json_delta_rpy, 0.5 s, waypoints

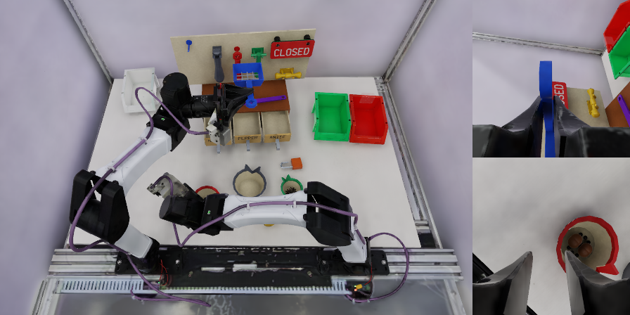R 141 181 105, 56 45 -70, 73 -66 16, 36. L 358 1 352, 5 -100 0, -18 -1 -98, 9. Camera -166 14 957, 49 3 -87, 1 -100 -3

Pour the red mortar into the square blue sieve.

{"right": {"position": {"x": 10.1, "y": -5.0, "z": -8.6}, "rotation": {"roll": -1.3, "pitch": -1.8, "yaw": -1.1}}, "left": {"grip": 0.00}}
